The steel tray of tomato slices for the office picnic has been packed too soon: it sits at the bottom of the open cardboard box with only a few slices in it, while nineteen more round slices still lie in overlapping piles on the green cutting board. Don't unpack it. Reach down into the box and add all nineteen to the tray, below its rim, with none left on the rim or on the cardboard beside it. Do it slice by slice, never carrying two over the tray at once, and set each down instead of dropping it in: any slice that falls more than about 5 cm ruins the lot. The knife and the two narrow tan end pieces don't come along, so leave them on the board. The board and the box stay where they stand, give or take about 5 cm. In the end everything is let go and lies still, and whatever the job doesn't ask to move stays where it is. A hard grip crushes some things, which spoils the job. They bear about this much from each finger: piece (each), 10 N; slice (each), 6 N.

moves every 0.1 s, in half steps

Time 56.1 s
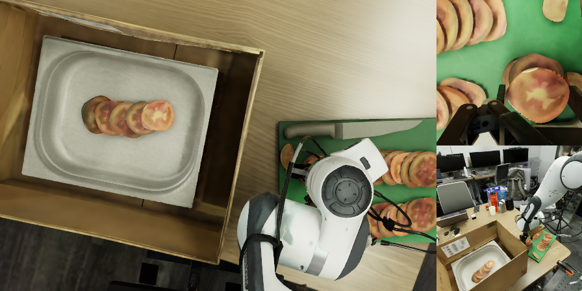C597 R535799202500599490403503522068e511646136

R500496497
hold
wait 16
R500482503
R500462503
R496424504
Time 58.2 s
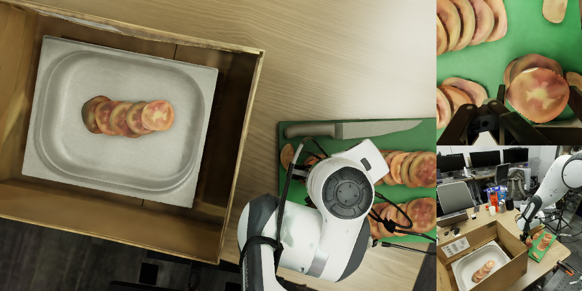C597 R536797202500599490402503522068e511645134

R490388502
R480352501503496500500
R470328500503490500500
R456316501503484500500
R445316499501480501500
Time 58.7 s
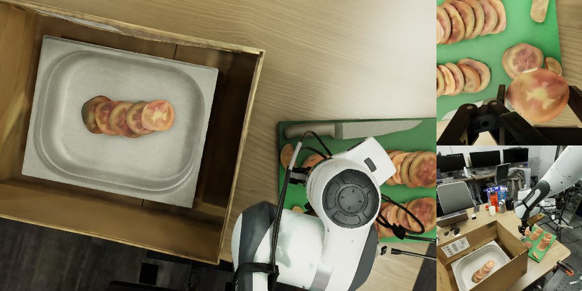C597 R534776205501599490402503518068e508636123

R431324502503474503500
R421332507503468503500
R407346513503460503500
R398356521503454503500
R381376527500448503500
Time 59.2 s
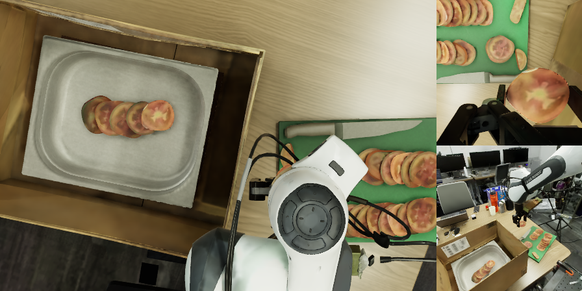C597 R520745208502600491400502501068e503629105

R367394534500444503500
R353430540500440503500
R342462546500436503500
R345514546500436503500
R351556549499436504500
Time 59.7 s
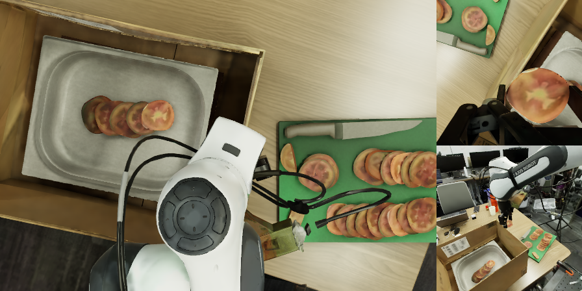C597 R493730214504600494406502467068e498628103

R369602549497438503500
R384630554500440503500
R402652555500444503500
R412662550502448504500
R424668545502456504500
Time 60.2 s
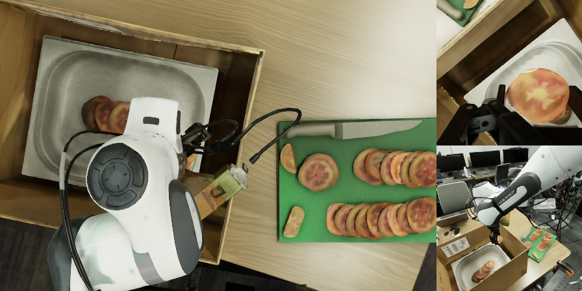C597 R473751218507600493423501437068e494633118

R433672542502460504500
R442672537503464506500
R448674534503468506500
R456666531503476506500
R462658527503482506500
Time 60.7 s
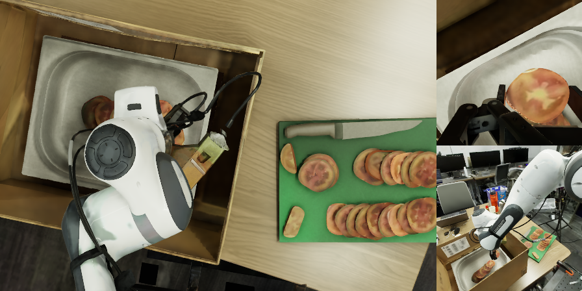C597 R465782221508599493436500423068e491645136

R469636526503488506500
R474618525504492504500
R481590524504494504500
R483568522504496504500
R484546521506498503500
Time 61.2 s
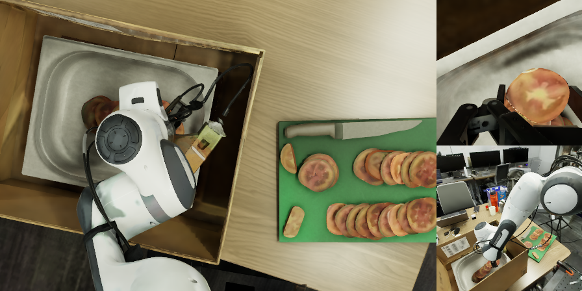C597 R463803222507599492440498420068e488657147

R485532519506498503500
R487518518506498503500
R487512515506498503500
R488508513506498503500
R488508511506500503500
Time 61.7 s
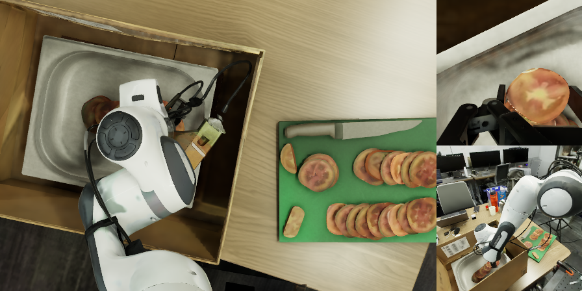C597 R462806223508599493440499420068e488659149

R488508511506500503500
R488508511506500503500
R490508508
R493506505
R496504502
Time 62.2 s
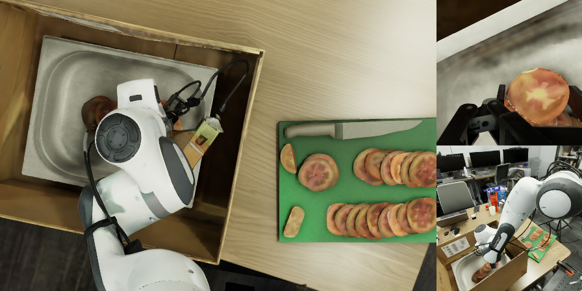C597 R461806224507600495441500419068e487660149

hold
hold
hold
hold
R500498500499500501506
R501498499499500501506
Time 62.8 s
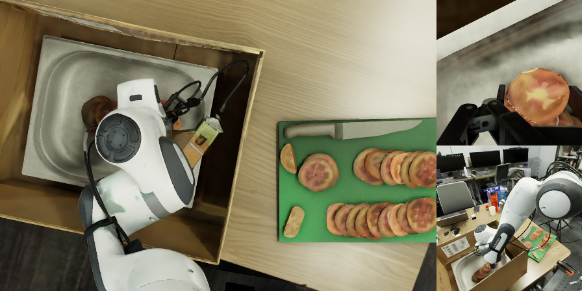C597 R461807225507600495440500420069e487660149

R501498499499500501506
hold
hold
hold
hold
hold
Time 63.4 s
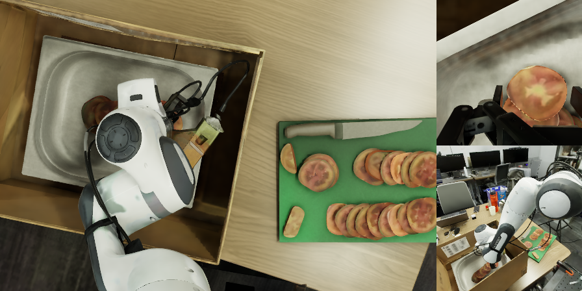C597 R461807225507600495440500420074e487660149

hold
R497498497
R496498496
R496498496
R497498497
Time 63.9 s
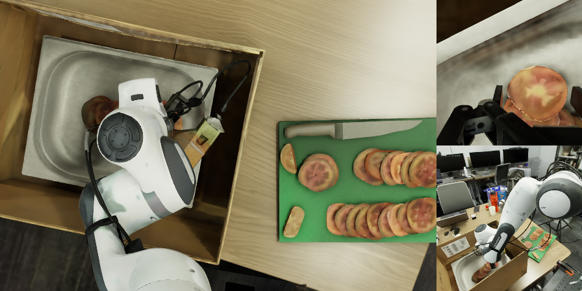C597 R461807225506600495440500420074e487660149

R497498497
hold
hold
hold
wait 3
R501476499
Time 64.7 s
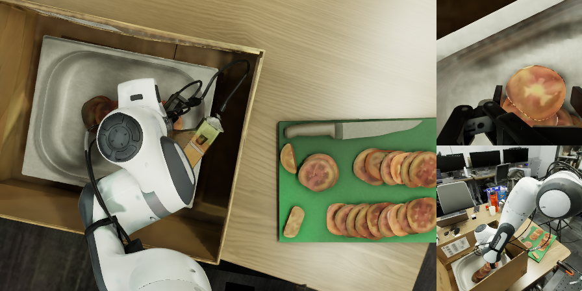C597 R461807225506600495441499420074e488659149

R501454499
R504414498
R508382497
R519346491501494499500
R527326482501490499500
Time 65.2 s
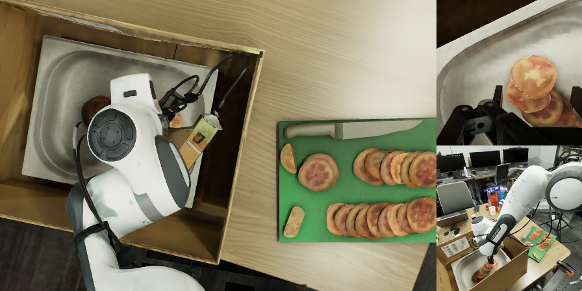C597 R461791227506600495442499419074e490652143

R541316472504484498500
R549314466504480498500
R562320459504474498500
R570328455503470497500
R587340452503466497500
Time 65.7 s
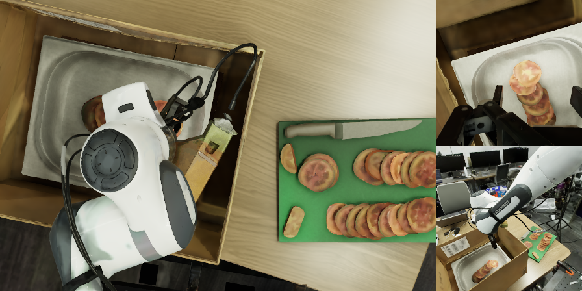C597 R470757224507600497455500411074e494637124

R598350448506462497500
R619374443506456497500
R636394439506452497500
R654438434505450494500
R664476432505448494500
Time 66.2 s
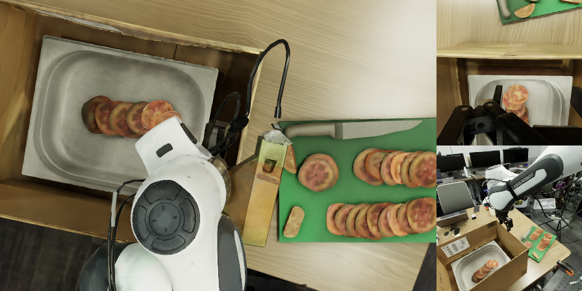C597 R493736216509600500483502401074e498629104

R661528432505450494500
R653566441507450495500
R635604452508454494500
R623626460510456492500
R603644469508460491500
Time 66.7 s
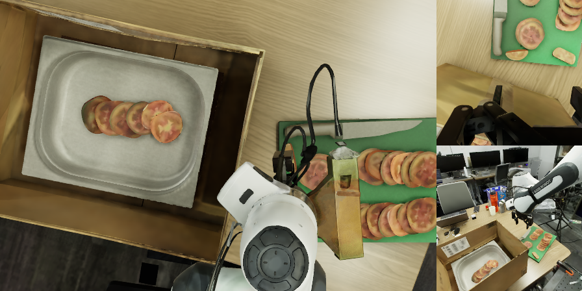C597 R518747205510599503509502400074e501627098

R588656477508464491500
R572668489507470493500
R561676495507472493500
R547672502507480495500
R537666507506484497500
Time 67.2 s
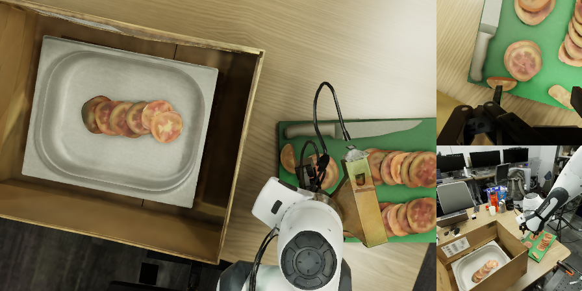C597 R531778199512599506528502404074e507633114

R525644511506490497500
R518624516506494497500
R511596524507498498500
R506574527507500498500
R501546528508500497500
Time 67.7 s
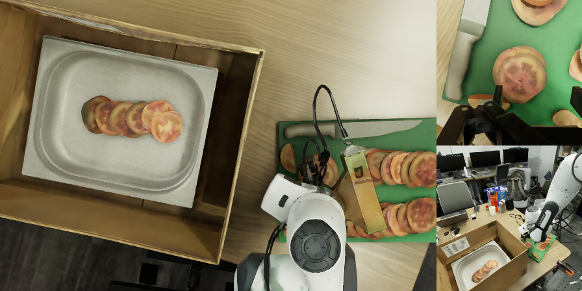C597 R534798197511599506532502405074e513642130

R501524525507500495500
R500510524507502495500
R500504521508502497500
R500502518508502497500
R501504517507500498500
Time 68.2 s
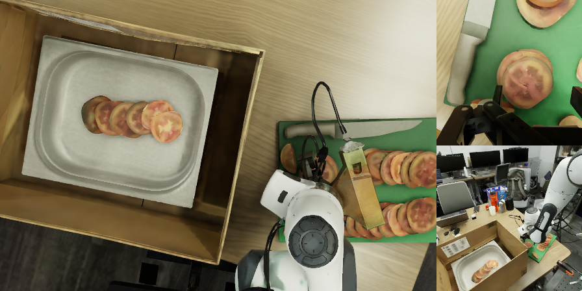C597 R534800199512599507532503405074e512643133

R499504513
R498506509
R500504506
hold
hold
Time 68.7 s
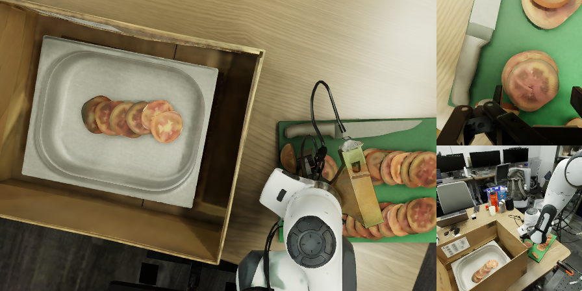C597 R534800201513599509532505405074e513644134

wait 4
R499504499494490503500
R499508499489480506500
R500514500486474509500
R504520498483472509500
R504522498485474511500
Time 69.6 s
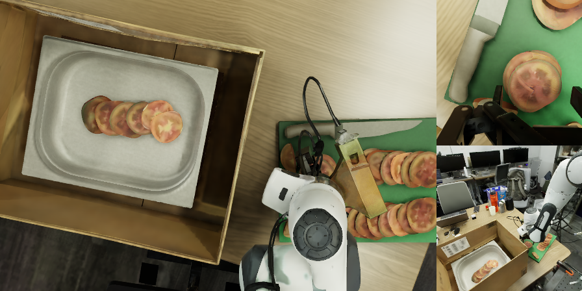C597 R534801201510599507540502409074e516645134

R500518497488480508500
R496520499490488508500
R494520497493494505500
R493520496493496505500
R493520496494496503500
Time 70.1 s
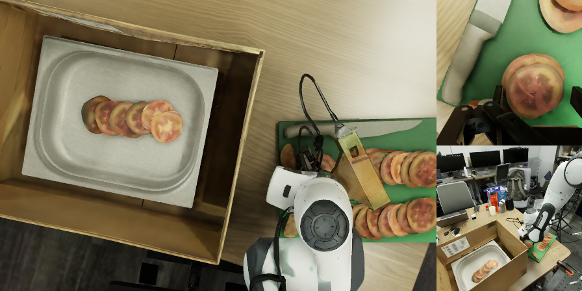C597 R535805201508600504546500411074e519648136

R494516497496496504500
R496516499496496504500
R496518499
R496514502
R496510502
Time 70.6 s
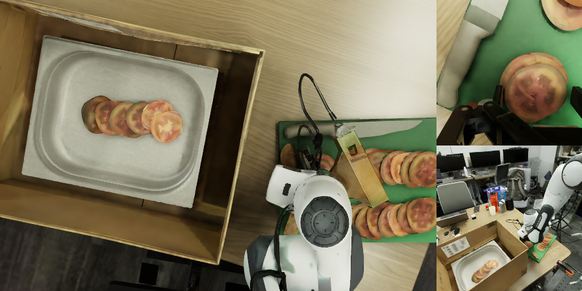C597 R535808201507600503547499412074e520650137

R496504502
hold
hold
hold
hold
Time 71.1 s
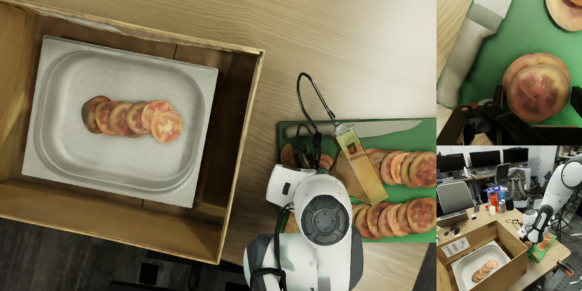C597 R534808201506600503548499412074e520650138

hold
hold
R501502496499500499494
R500502497499500499494
R500500497
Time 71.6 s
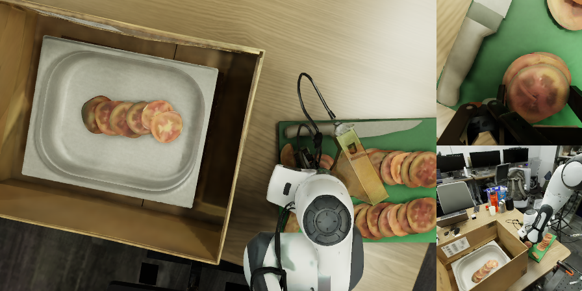C597 R534808201505600503548500412068e521650137

R501496499
R501482499
R501466499
R501452499
R501440499
R501446496
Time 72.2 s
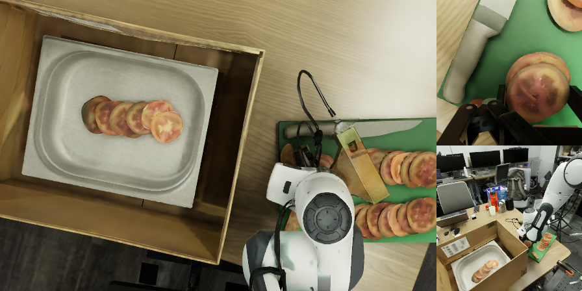C597 R534805202506600502548499412068e520649136

R502458491
R501470487
R499480483
R496484483
R498484485
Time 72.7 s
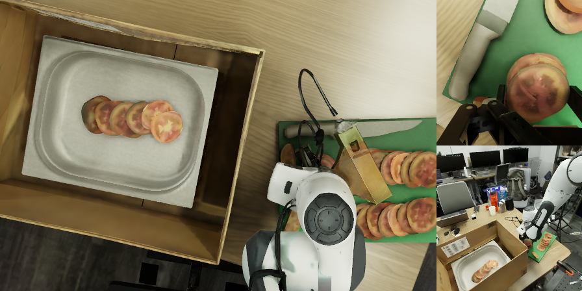C597 R534803203506600502548499412068e520647134

R498484487
R500486492
R500490494
R500496497
hold
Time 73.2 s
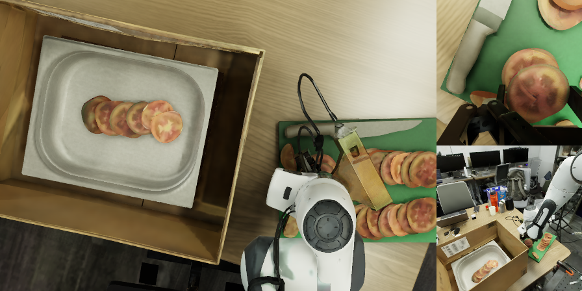C597 R534800201506600502548499412068e519645132

R500504503
R500504503
R500504503
R500504503
R500504503
R500504503
R500504503
R500504503
R500504503
R500504503
R500504503
R502504504
R502504504
R502502504
R502502504
R502500504
hold
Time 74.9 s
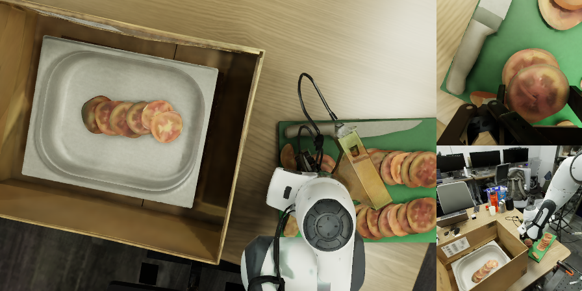C597 R534801201506600502548499412068e519645132

hold
hold
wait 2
R499478499
R499454499
R500414497
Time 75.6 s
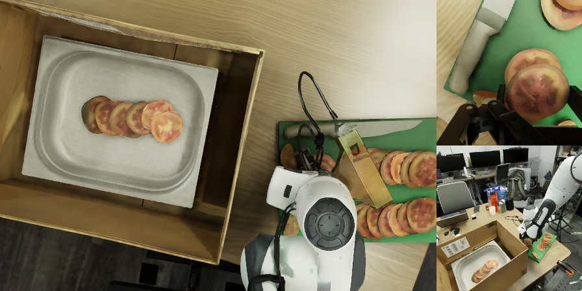C597 R534799202505600502548500412068e519644130

R501376496
R501336493500502497500
R498312487500504497500
R485302484500506497500
R475300480498508496500
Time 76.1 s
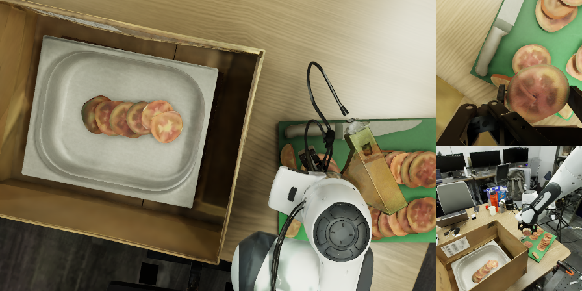C597 R533773205504600502546500411068e512634115

R452310484498508496500
R437322492497510497500
R405350506499512499500
R381374519499516499500
R356414529499522499500
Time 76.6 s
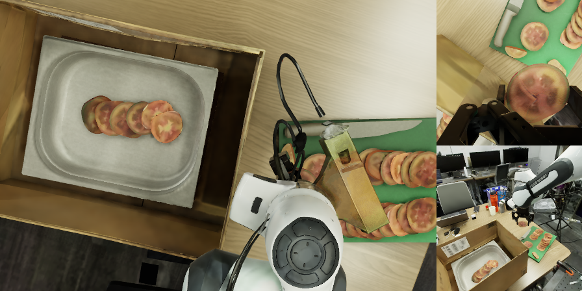C597 R518744207504600501542499409068e500628100

R343442536497524500500
R338470539497526500500
R339484544497528500500
R342514549496528502500
R348538554494528500500
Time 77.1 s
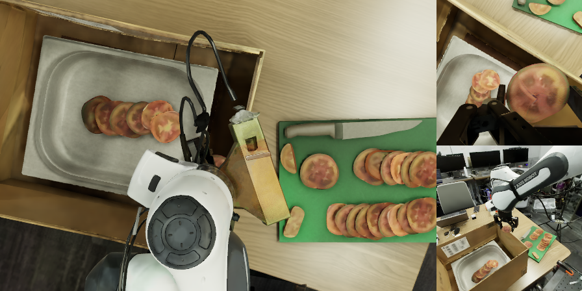C597 R485738213503600499532498405068e496629103

R361570555493526499500
R371596556494526497500
R384618557496524496500
R390632559498522496500
R398646559501520496500
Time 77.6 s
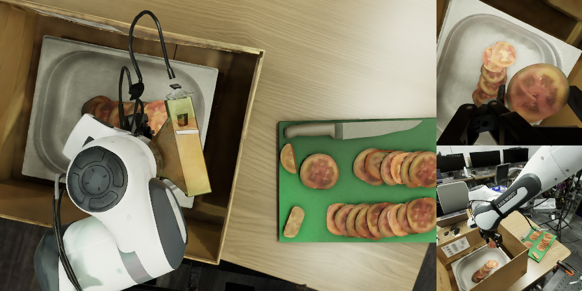C597 R461755218502600493521493402068e498636123

R405654557503518497500
R416662554504518496500
R426668552504516496500
R442666547505512494500
R451660545505510494500
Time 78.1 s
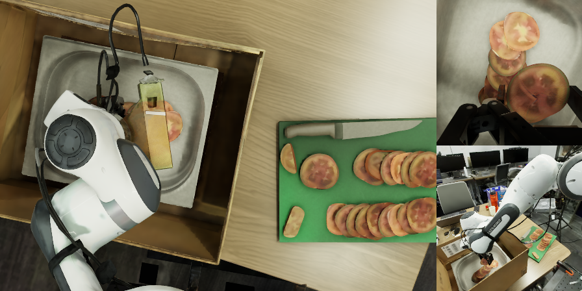C597 R446780222501600491514491401068e495650142

R467642540507508495500
R478624537508506494500
R489594533508504494500
R494570530510504492500
R498546526510504492500
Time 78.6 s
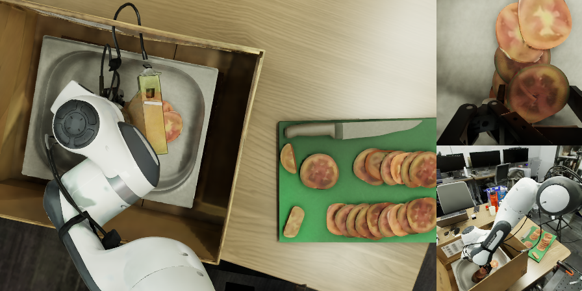C597 R441802225500599490512490401068e492664153

R501532523510504492500
R502520521510502492500
R504514520511502494500
R504510517511502494500
R505508515510502492500
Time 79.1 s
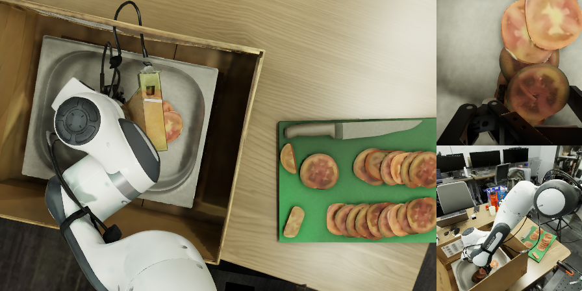C597 R440805226500599490512490401068e491667154

R505508512510502492500
R505508512510502492500
R505508510508502494500
R502506504504502496500
R501504501
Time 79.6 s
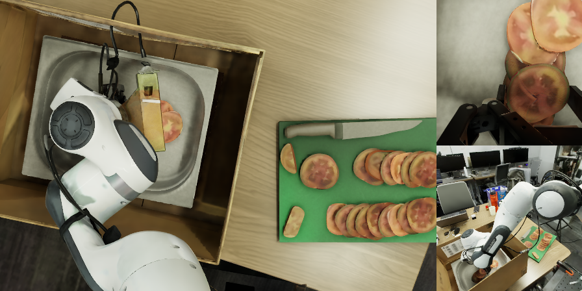C597 R441806228503600494511493401068e489667154

hold
hold
hold
hold
R503498500500500500508
R501498501500500500508
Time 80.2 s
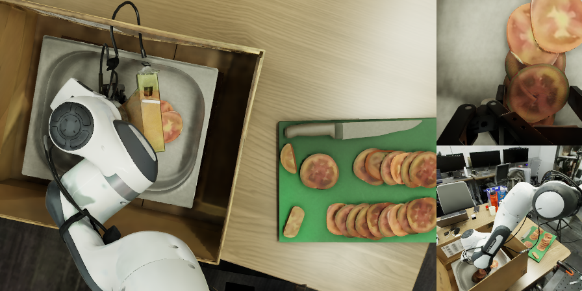C597 R441806228503600494510494401072e489667154

R500498500500500500507
hold
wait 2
R501476499
R504454498
R512416495
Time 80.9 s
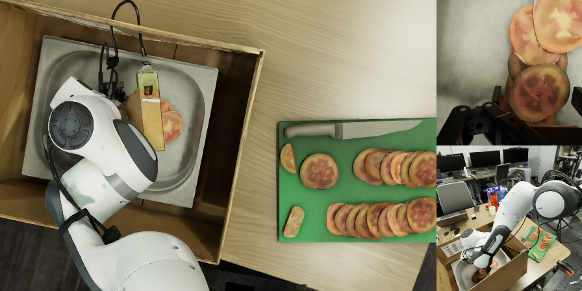C597 R441805229503600495510495401076e490665153

R519380488
R540344474497504500500
R556322459494506500500
R575314447493510499500
R587316436493512499500
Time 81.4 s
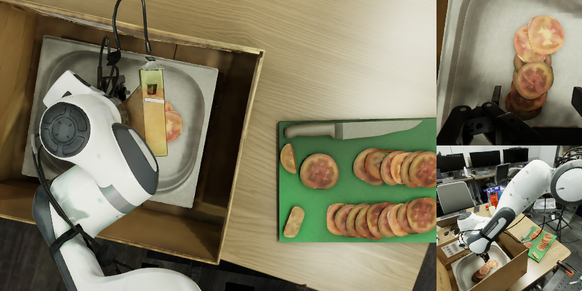C597 R447779232503600498504498400076e494652143

R600326428493516499505
R605338425494520500505
R616352422494524500500
R622362419494526500500
R633378415494530500500
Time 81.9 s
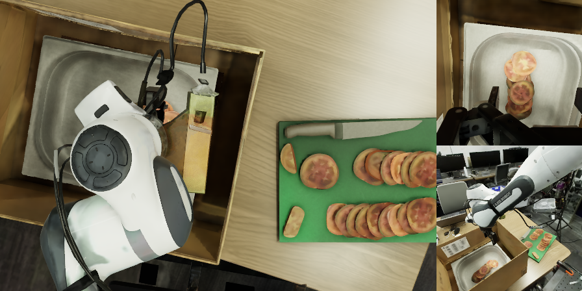C597 R468750226504600498487498401081e498636124

R642392415497534500500
R654424413497536500500
R661452411499538501500
R664480411497540503500
R663498412499540504500
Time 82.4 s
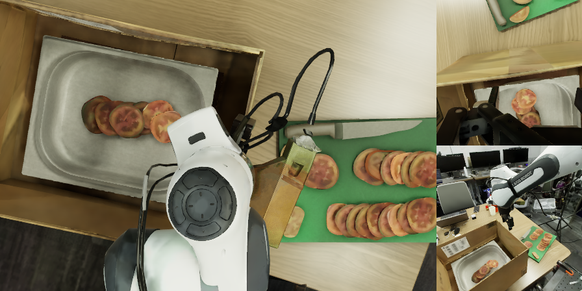C597 R499738217506600497462500408081e500629107

R656522420500538506500
R649542427503538506500
R628578435503534506500
R610608443503532506500
R578638455503528506500
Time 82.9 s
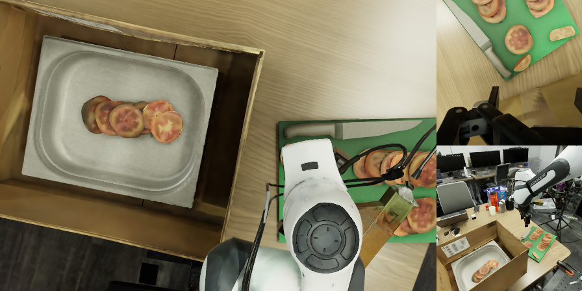C597 R528749206505600497441501420081e504629105

R555662469503526506500
R533678481502522504500
R522686488501520501500
R511680494500514500500
R506672497499512501500
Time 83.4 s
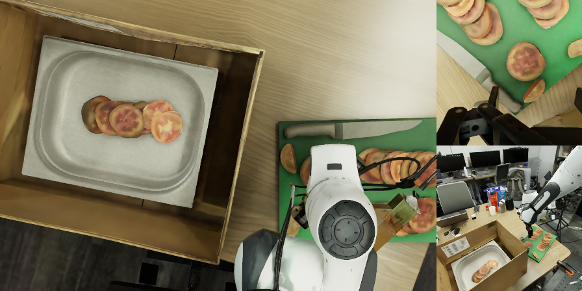C597 R535777203504600499431502427081e512634117

R501650499499506501500
R499628501
R499600507
R499578510
R501548511
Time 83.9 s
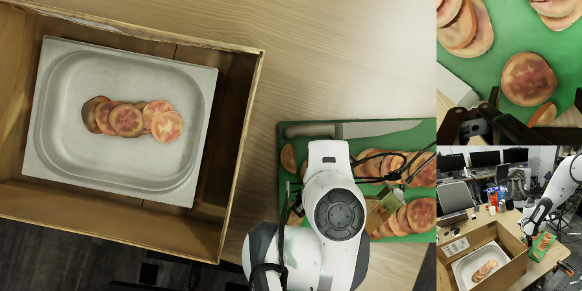C597 R535801202503600498429500429081e519645133

R502526510
R502510507
R502504504
hold
hold
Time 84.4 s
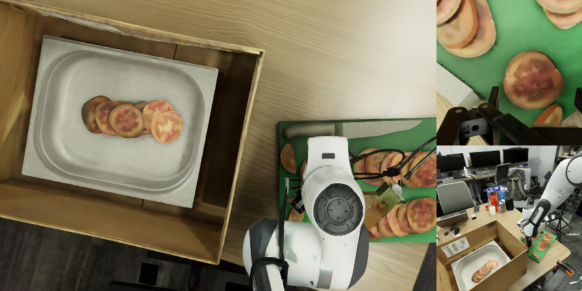C597 R535803203503600498429501429081e520647135

hold
hold
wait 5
R501504501501504501500
R501510501503506500500
R501516499504508501500
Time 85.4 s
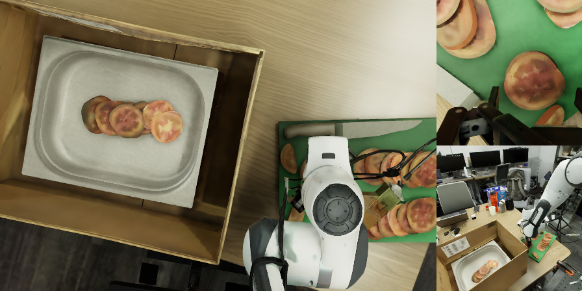C597 R535804203503600499428501430081e520648136

R501522499504508501500
R500518497
R498516496
R497516497
R497516497
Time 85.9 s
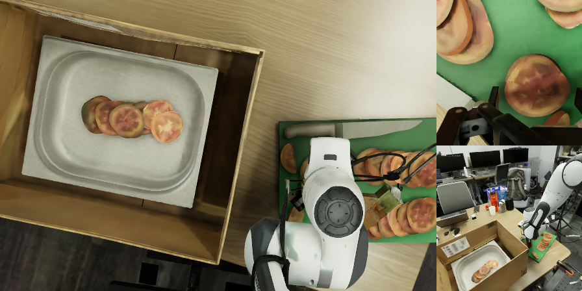C597 R535807203503600500426502432081e521650137

R499514499
R500514500
R501516501
R501512501
R500508500
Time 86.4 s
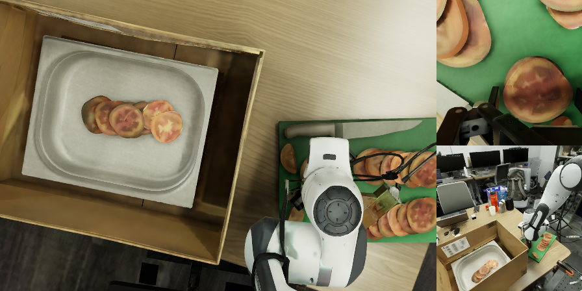C597 R535810202503600500426502433081e521652139

hold
hold
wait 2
R499498501500500500494
R499498501500500500494
R500496500
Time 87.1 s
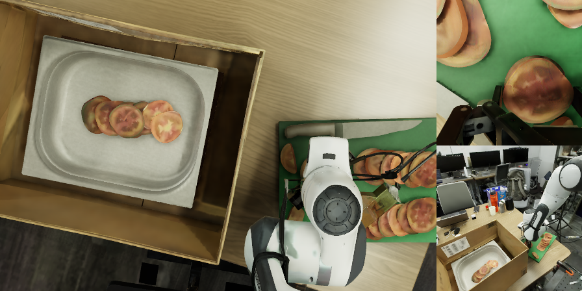C597 R535810203503600500426502433075e521652139

R500496500
R501480499
R500466497
R500452497
R500440494
R497446489
